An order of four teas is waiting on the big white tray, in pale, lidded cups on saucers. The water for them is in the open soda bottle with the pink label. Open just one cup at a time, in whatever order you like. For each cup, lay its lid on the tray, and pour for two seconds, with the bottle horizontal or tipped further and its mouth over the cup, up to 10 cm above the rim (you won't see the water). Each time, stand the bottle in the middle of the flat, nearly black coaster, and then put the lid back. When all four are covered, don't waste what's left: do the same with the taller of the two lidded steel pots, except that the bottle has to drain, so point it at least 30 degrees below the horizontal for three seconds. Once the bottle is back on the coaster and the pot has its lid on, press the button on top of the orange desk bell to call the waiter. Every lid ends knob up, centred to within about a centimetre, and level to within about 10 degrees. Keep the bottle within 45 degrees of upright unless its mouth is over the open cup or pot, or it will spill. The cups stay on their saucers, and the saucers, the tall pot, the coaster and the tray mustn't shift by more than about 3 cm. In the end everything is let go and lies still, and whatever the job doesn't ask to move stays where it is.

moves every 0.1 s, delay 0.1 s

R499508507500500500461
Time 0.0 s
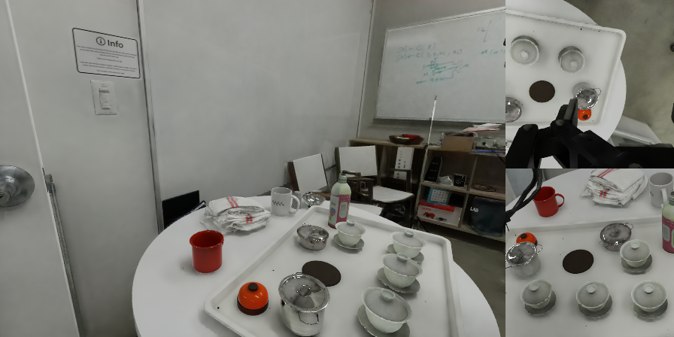C515 R593488341478596482462475411084e709416288

R497516514501499499461
R495527523501498499464
R494535531502498499474
R494537533503497498483
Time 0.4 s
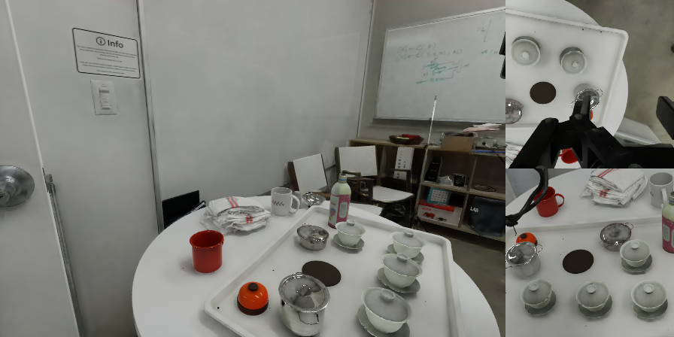C515 R592493344479596482463475411053e706414290

R494539536503497498493
R493538537504496498500
R493539538504496498500
R495528530504497498500
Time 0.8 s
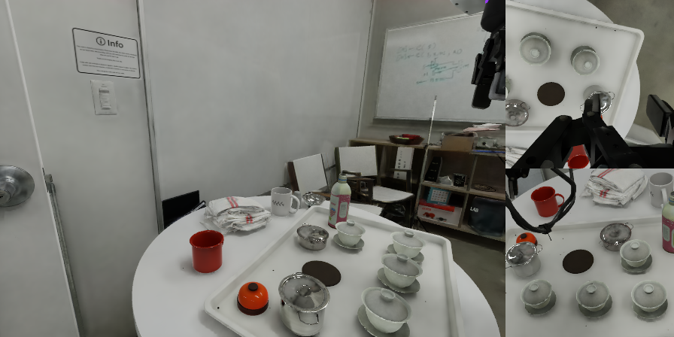C515 R590504353481597483465477409045e698411295

R495528530504497498500
R494528532504497498500
R493531537504496498500
R494524531503497499500
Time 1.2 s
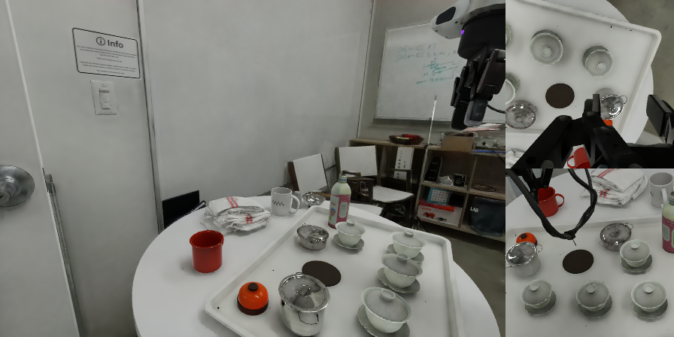C515 R589513359483597485466480408045e690410300

R493526533503497498500
R492527535504497498500
R491531539504496498500
R492524533503497498500
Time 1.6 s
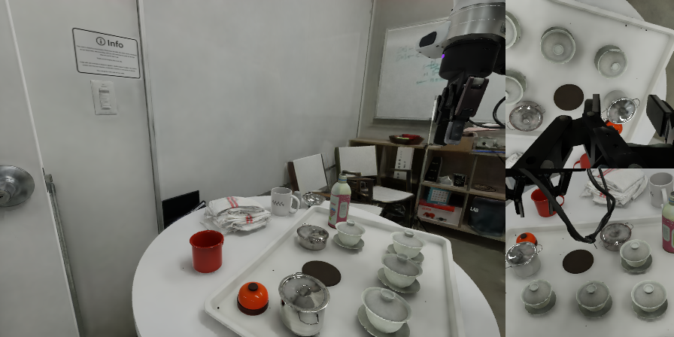C515 R588522366485598486468482407045e682409306

R492526534503497498500
R491528536503497498500
R490532540504496498500
R492524533503497499500
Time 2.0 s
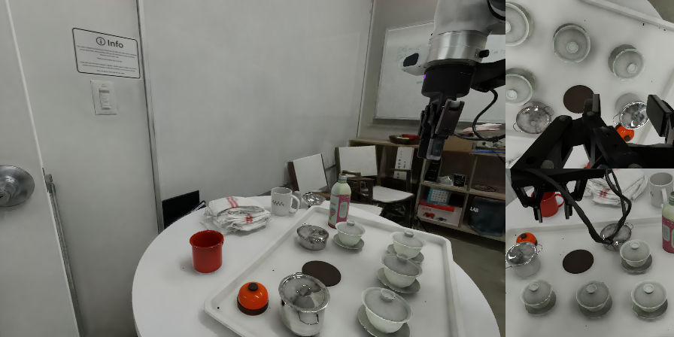C515 R587529373488598488469484406045e674409311

R491527534503497499500
R490528535503497499500
R489532538503497499500
R490524531502498500500
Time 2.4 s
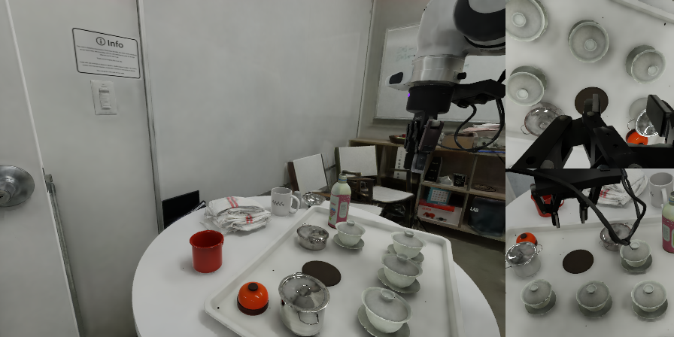C515 R586539381491599490472488405045e664411317

R489527532502498500500
R488528534502497500500
R487532538502497500500
R489525532502498500500
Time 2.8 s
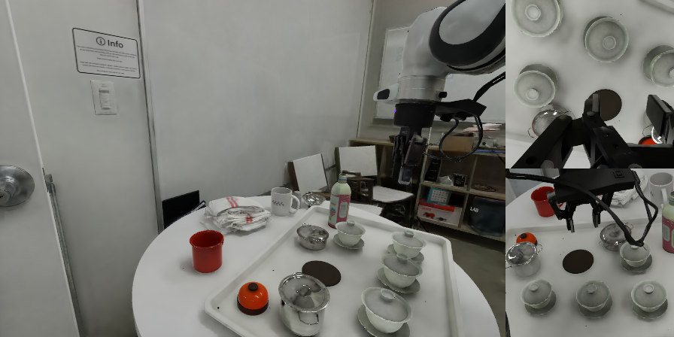C515 R585546388492599491474490404045e657414322

R488528533502498500500
R488529535502497500500
R487532538503497500500
R488525532502498500500
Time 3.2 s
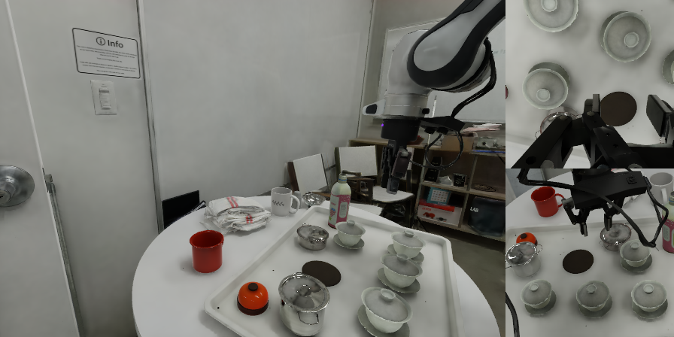C515 R583554395495600493476492403045e649419328

R488528533502498500500
R487529535502497500500
R486533539503497500500
R487526531503498501500
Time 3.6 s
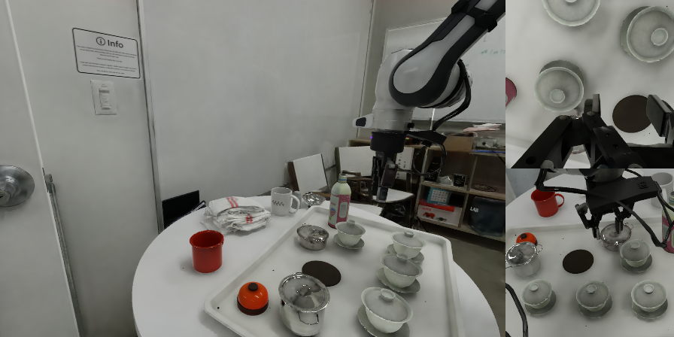C515 R582564404497600495478494403045e641426334

R487528532503497500500
R486530533502497500500
R485531536503497500500
R487526532502497501500
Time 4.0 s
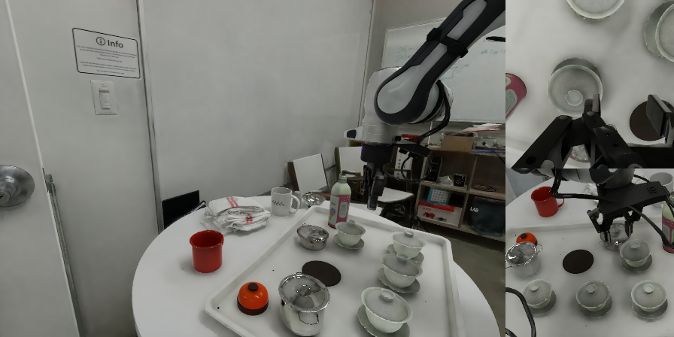C515 R580572411500600497480497402045e635432340

R488525529502497501500
R488523525502498501500
R488520523502498501500
R488517521502498501500
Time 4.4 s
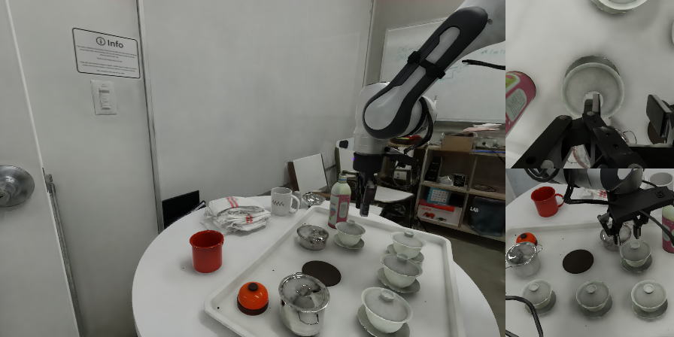C515 R579579416501600498482498402045e631438344

R489515519502498502500
R490510517502498502500
R492508514
R492507513
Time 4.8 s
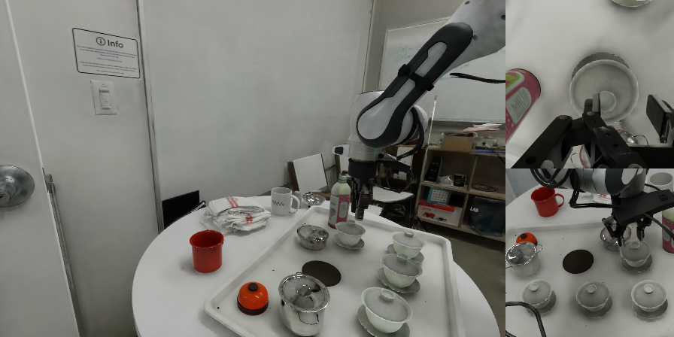C515 R578584420502600499483499401045e629443346

R492507512
R492508512
R493508512
R493506510
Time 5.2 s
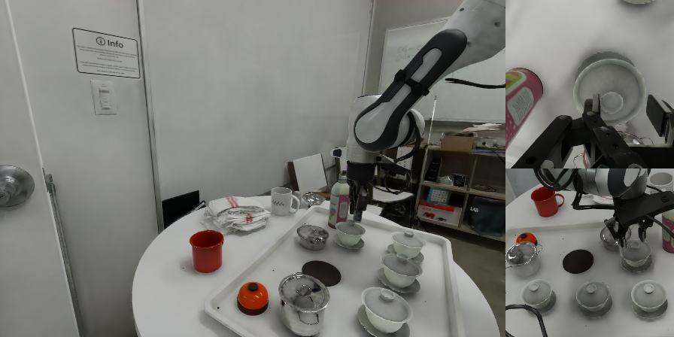C515 R578585421502600499483499401045e628445347

R493503509
R493501508
R493499507
R493499506
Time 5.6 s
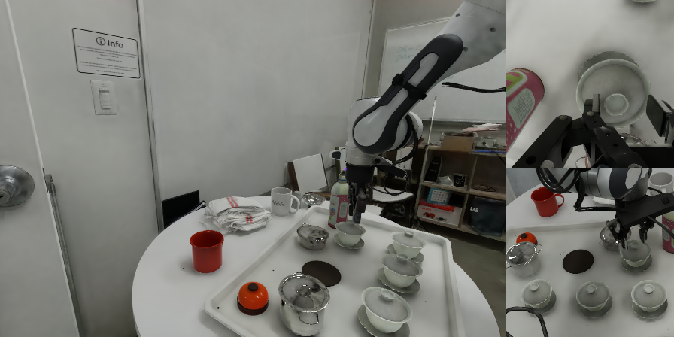C515 R578587422502600499483500401045e627446348

R494499506
R495500505
R497500504
R498501502
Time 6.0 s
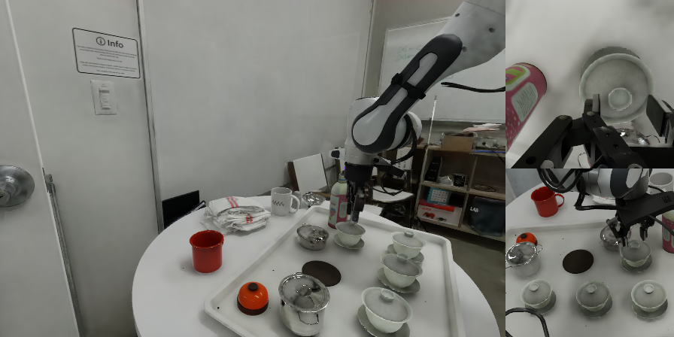C515 R576587423500600500484500401045e628447349

hold
hold
hold
hold
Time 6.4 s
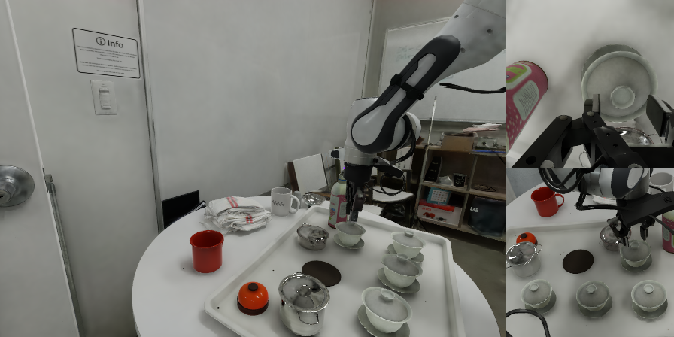C515 R576587424500600500484500401045e628447349

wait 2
R501503499
R502508499
R502510499
R502512499
R501509499
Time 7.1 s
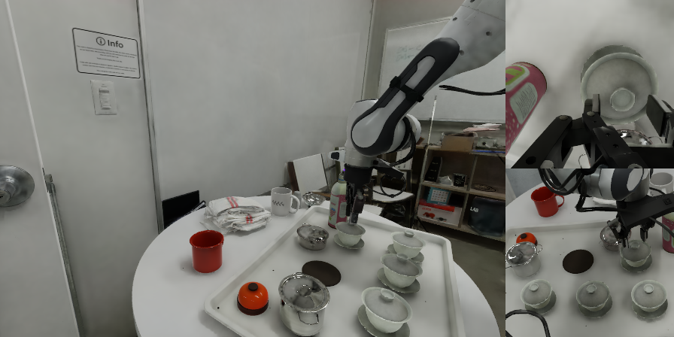C515 R576589423500600500484500401045e627448350

R501505500
hold
hold
hold
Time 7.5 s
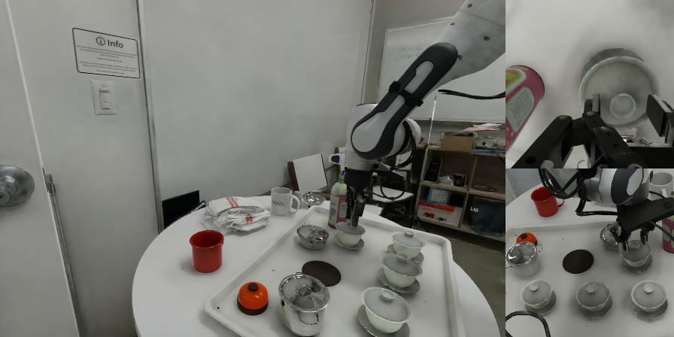C515 R576590423500600500484500401045e627449350

hold
R500500500500500500460
R500500499500500500460
R500500499500500500460
R500500499500500500467
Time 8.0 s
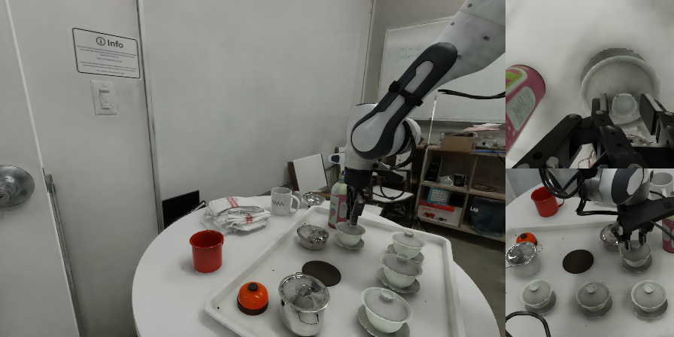C515 R576590423500600500484500401025e627449350

R500500499500500500474
R501500499500500500474
R501498499500500500474
R501497498
R501491499
R500485499
R500478499
R501473499
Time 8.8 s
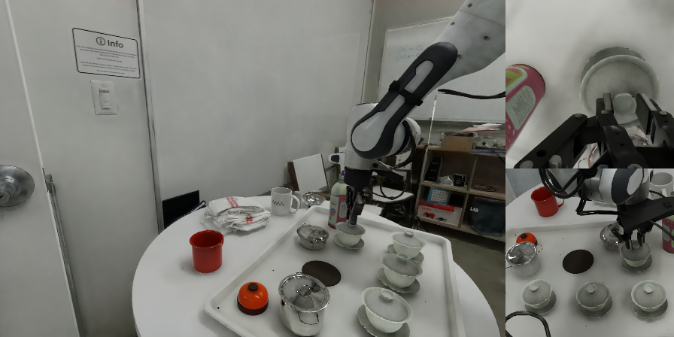C515 R576590423499600500484500401025e627449350

R502476498
R505481495
R507487494498500498490
R509491493498500497490
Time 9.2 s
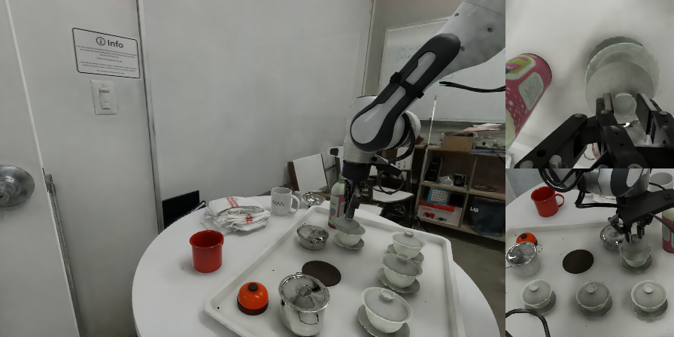C515 R574585425498600501484501401025e628447349

R509492493498500497490
R509492493498500497490
R508492495
R506493496
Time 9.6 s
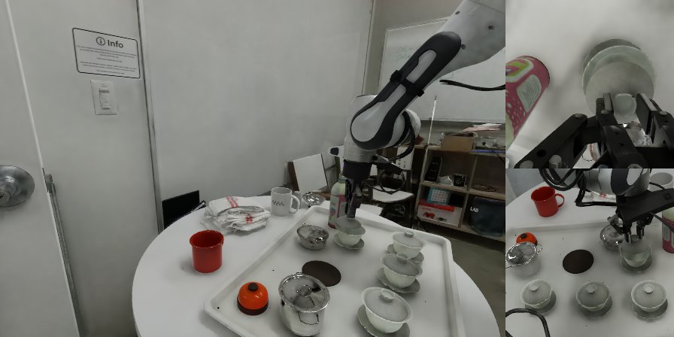C515 R575585424499600500484499401025e628446349

R505496497
R503499497
R501501498
R499502499
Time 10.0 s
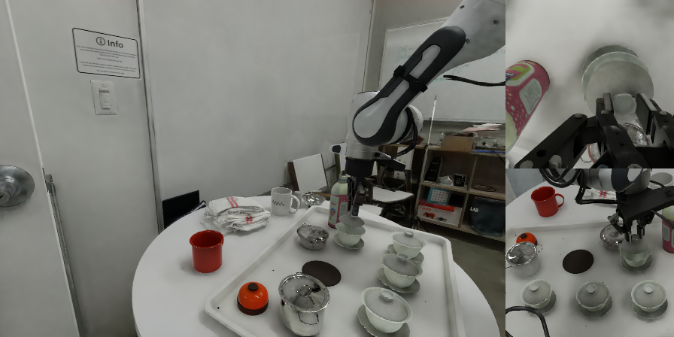C515 R577583423500600499484499401025e629445348

R498501500
R498501502
R499501502
R500501503
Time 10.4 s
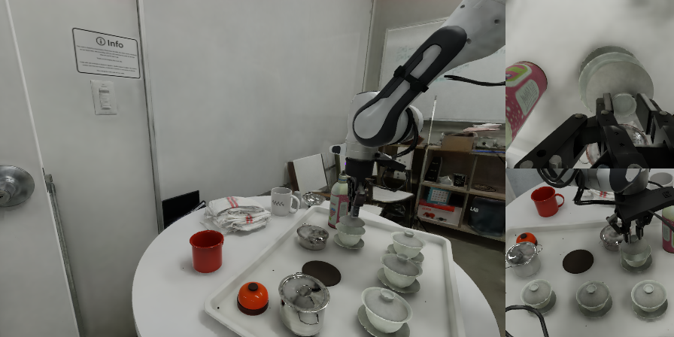C515 R577583422500600499484499401025e629444348

R499501502
R499501502
R498501502
R498501502
R497500494501496501490
R495499487501492501490
R491498476501485501490
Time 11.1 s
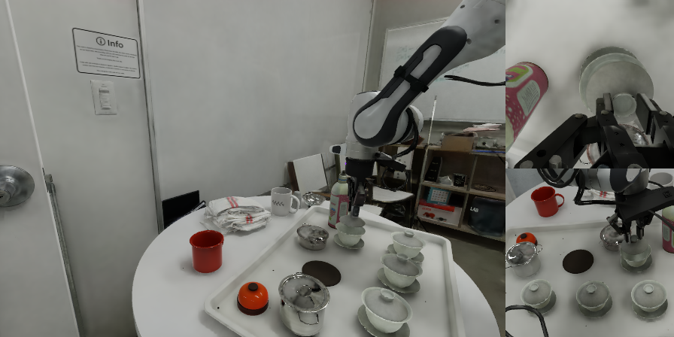C515 R577583422501600500485500401025e629444347

R489496466500479501490
R486496458500474501490
R485496454500472501490
R484499452500471501490
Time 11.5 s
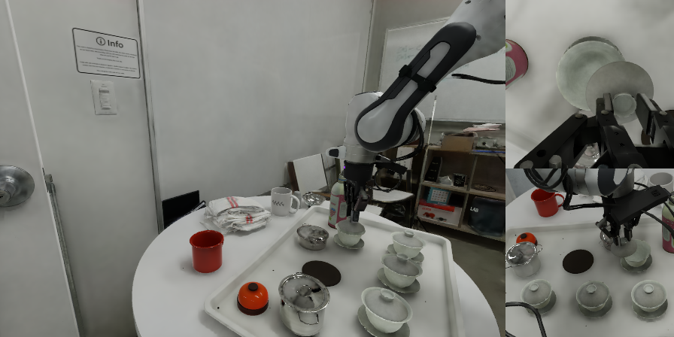C515 R573584414501600500503500400025e628443345

R484503451500471502490
R490502464500478502490
R492506465499478502490
R493508465500477501490
